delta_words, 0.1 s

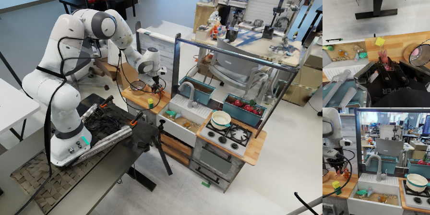R -56 865 1018, 0 100 3, -76 -2 65, 24. Camera 1152, 0 71 70, 100 0 0

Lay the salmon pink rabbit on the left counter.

R left 25 down 15 away 21 tipaway 1 ccw 1 tipright 1 close 23
